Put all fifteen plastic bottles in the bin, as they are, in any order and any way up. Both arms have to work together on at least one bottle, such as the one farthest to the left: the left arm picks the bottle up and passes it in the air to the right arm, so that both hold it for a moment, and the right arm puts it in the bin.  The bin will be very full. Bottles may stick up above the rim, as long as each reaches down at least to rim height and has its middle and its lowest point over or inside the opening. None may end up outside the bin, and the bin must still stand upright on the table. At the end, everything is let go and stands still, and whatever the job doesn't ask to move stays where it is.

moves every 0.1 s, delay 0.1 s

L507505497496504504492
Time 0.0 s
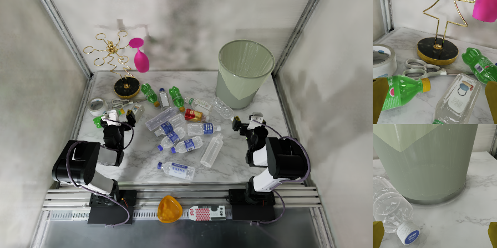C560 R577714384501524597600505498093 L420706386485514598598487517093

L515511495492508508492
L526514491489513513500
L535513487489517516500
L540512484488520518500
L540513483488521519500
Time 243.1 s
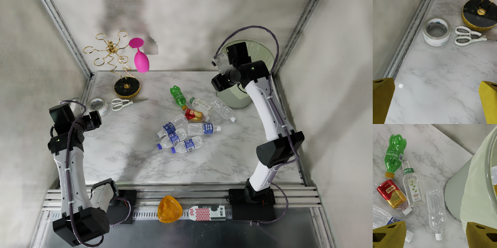C560 R536663397480580557579479557053 L396679361477564573595501530081

R474524471491478492500
R478524472490481493500
R475528471489480493500
R474531471489478492500
R478531474489481492500
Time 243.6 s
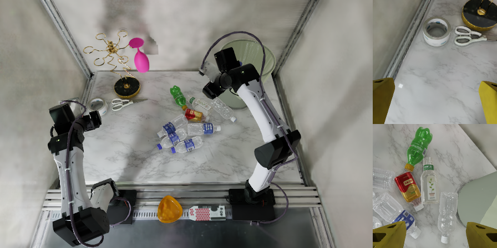C560 R526667391475583550564475573053 L396679361477564573595501530081

R475536472487479491500
R474540472487478490500
R478540475487481491500
R476542473486480490500
R475542472486479490500
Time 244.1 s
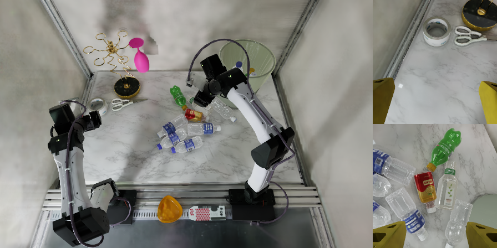C560 R515673385472587541544474586053 L396679361477564573595501530081

R479538474487481491500
R477539472487480491500
R477539471487479490500
R481536473487481491500
R479539471486480490500
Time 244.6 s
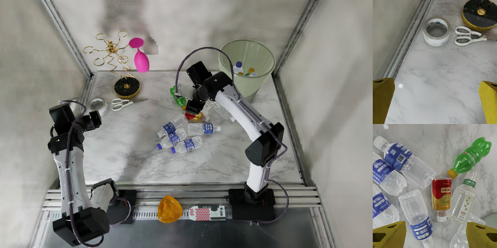C560 R503683378472592529520477595053 L396679361477564573595501530081

R478536470487479490500
R481530473489481491500
R478530471489480492500
R478530470489479491500
R482527473489482492500
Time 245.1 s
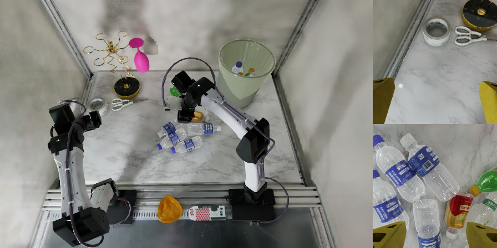C560 R494692372474595519501480598053 L396679361477564573595501530081

R480531471488480491500
R481533469488479490500
R485530472489482491500
R484532468488480490500
R485532468488480490500
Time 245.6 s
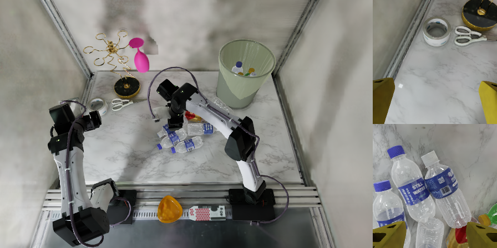C560 R483700366477597511479484596053 L396679361477564573595501530081

R486529470489481491500
R490530469488482490500
R494527471489484490500
R496524474489486491500
R500523475489487491500
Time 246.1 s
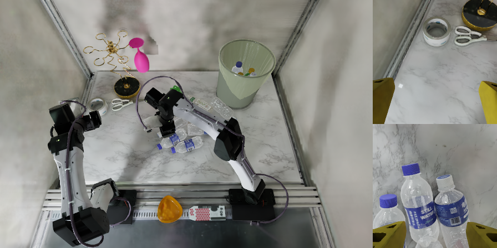C560 R473707361480598505460487591053 L396679361477564573595501530081

R503521477489489492500
R505520478490491492500
R506519479490492492500
R505518479490492492500
R505519480490492492500
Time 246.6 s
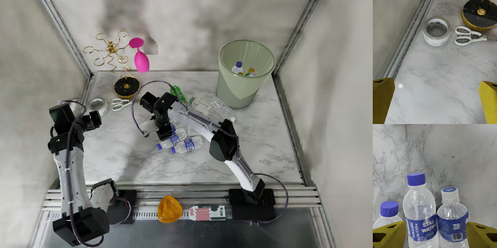C560 R469710358482598503451489587053 L396679361477564573595501530081

R506519480490493492500
R508518481490494492500
R510516482490495492500
R511514483490496493500
R512514484490496493500
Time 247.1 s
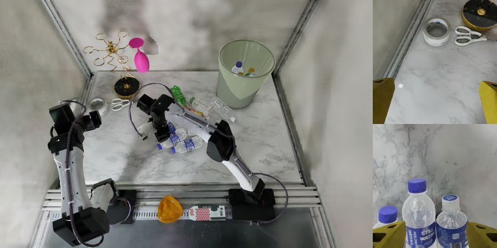C560 R468711357483599502448489585053 L396679361477564573595501530081

R512514484490497493500
R512514484490497493500
R512512485491497493500
R511508488493498494500
R509503492496499496500
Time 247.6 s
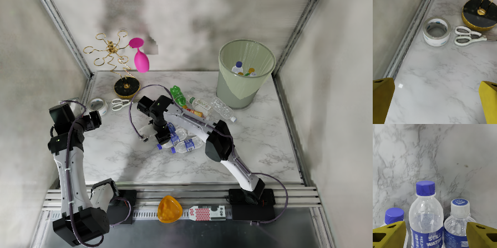C560 R469715354487599496446496584053 L396679361477564573595501530081

R506499496498500498500
R503499498
R502499500
hold
hold
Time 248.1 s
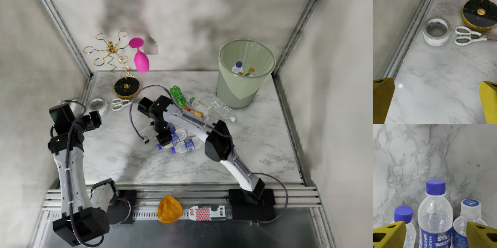C560 R471715352489599492445500584053 L396679361477564573595501530081

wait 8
R498514499
R496528498500499500500
R493533498
R486521502503499505500
R483516503504498506500
R482513502504498506500
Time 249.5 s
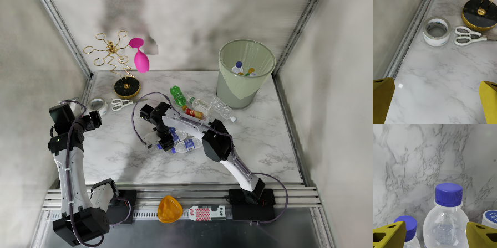C560 R473726351494599489445506584053 L396679361477564573595501530081

R484514500504498505500
R486514500503498504500
R488513500503498504500
R488511501503499504500
R490512500502499503500
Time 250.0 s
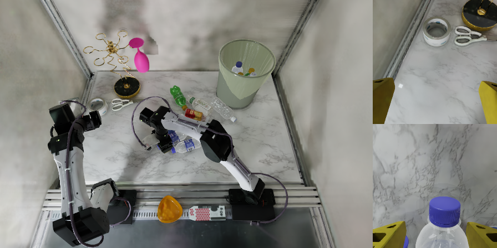C560 R471731350492599491444503583053 L396679361477564573595501530081

R489510500502499503500
R489510500502499503500
R491511499502499502500
R492510499
R492507500
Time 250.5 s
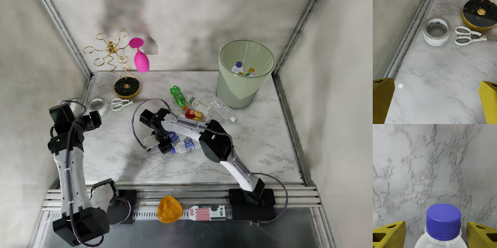C560 R470734350491599492444502583053 L396679361477564573595501530081

R492506500
R493506500
R493506500
R494506500
R497506500
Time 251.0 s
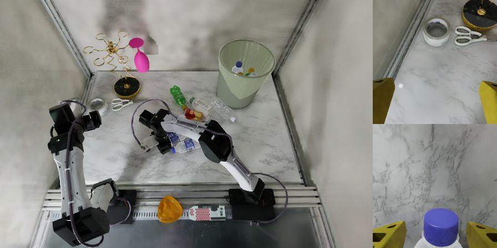C560 R469734350489599493443500582053 L396679361477564573595501530081

R499506501
R501505501
R502504500
hold
hold
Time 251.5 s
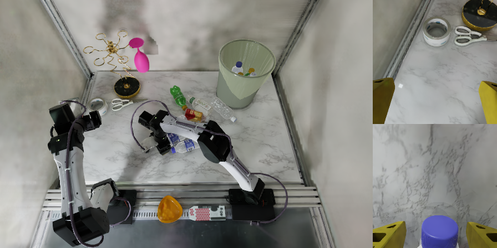C560 R468735350489599493443500582053 L396679361477564573595501530081

hold
hold
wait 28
R500499501500500500468
R500499500500500500468
R500499500500500500482
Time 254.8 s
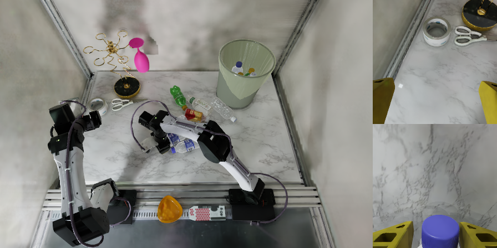C560 R468736350490599493443500582034 L396679361477564573595501530081

R500499500500500500494
R500499500500500500494
R500499501500500500494
R506487496498500498504
R513476492496500495500
R512452495497501497500
R507431500499502501500
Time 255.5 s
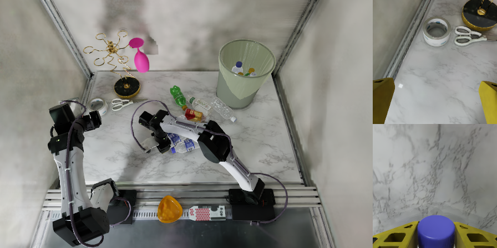C560 R470734349493599491443503582028 L396679361477564573595501530081

R507419513502506509500
R511416521504509514500
R521417529505513517500
R523418535506515521500
R525421535506516522500
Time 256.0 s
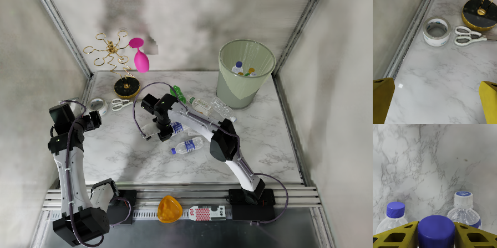C560 R473709357481598498451492587028 L396679361477564573595501530081

R525428533506515523500
R524434532506515523500
R522438533507514524500
R521436535509514525500
R521433536510514526500
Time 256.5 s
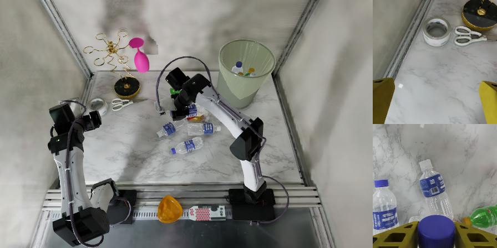C560 R487685370461591512475477594028 L396679361477564573595501530081

R521431537511514526500
R522430537512514526500
R522429537513514526500
R522425538514514527500
R524421538516514527500
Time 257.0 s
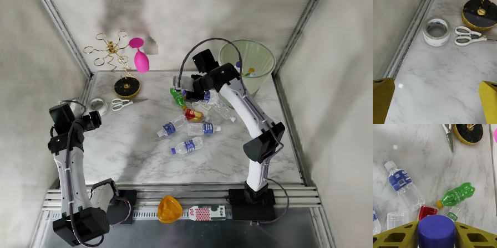C560 R500667384447579530503466594028 L396679361477564573595501530081

R513433528514509522500
R514429527516509522500
R518424529517509522500
R525416535519512524500
R520427528518509520500
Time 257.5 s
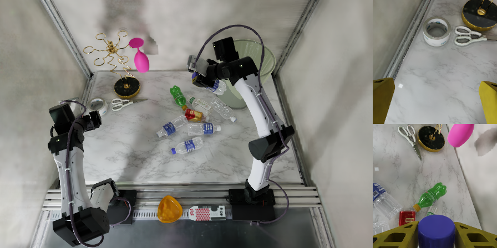C560 R510651396440565546527462588028 L396679361477564573595501530081

R520432530517509520500
R522434533516509520500
R530426542519511523500
R524441538517508518500
R524453542514508518500
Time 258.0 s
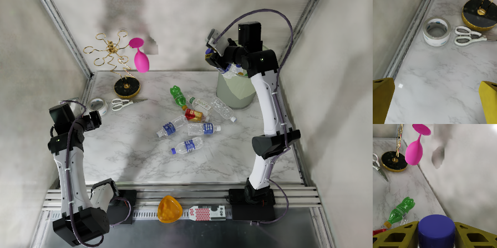C560 R523631407439545566550457575028 L396679361477564573595501530081

R520465542512505516500
R522466545513505517500
R527467545514506516500
R519467535514504513500
R516471533514503512500
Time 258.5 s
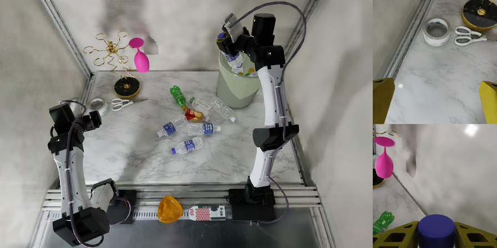C560 R535626423443532576567464565028 L396679361477564573595501530081

R517477534513503512500
R523483539512504513500
R521489536510503511500
R520500538507503510500
R518506538506503510500
